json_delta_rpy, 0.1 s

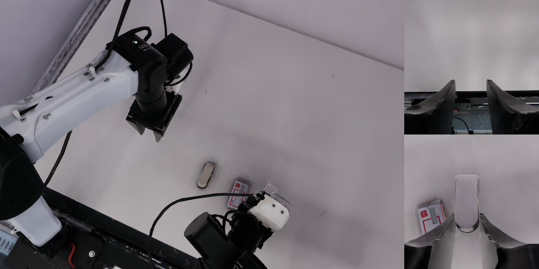R 249 -92 75, 87 -23 -43, -24 -97 4, 27. L 302 203 108, -2 0 -100, -1 -100 0, 34. Camera 143 11 759, 29 12 -95, 40 -92 1

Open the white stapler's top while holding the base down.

{"right": {"position": {"x": 0.0, "y": 14.6, "z": 0.1}, "rotation": {"roll": -0.2, "pitch": 0.0, "yaw": 0.9}, "grip": 0.00}, "left": {"grip": 0.35}}
